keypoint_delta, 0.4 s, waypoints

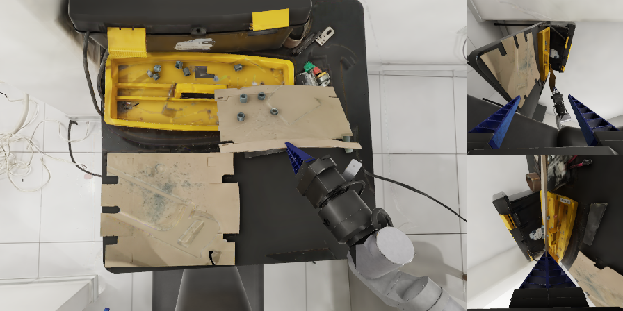R 191 677 67, -39 46 80, -4 86 -52, 1. L -217 664 -285, 33 29 90, -1 -95 31, 102. Camera 851, 9 99 6, 100 -9 0

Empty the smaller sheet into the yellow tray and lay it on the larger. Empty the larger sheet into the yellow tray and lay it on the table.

R499488507501513493502504496 L500500500500496502500504498
